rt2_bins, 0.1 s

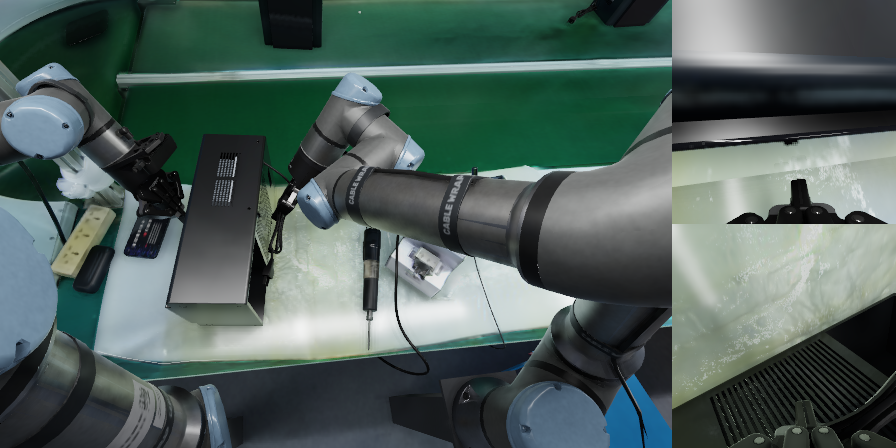R 433 52 100, -31 54 -79, -83 25 49, 1. L 442 245 105, -36 -42 -83, -93 26 27, 1. Camera 77 0 753, 44 -10 -89, -11 -99 5

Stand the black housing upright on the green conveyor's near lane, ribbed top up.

0 128 128 128 128 128 128 254 128 128 128 128 128 128 255
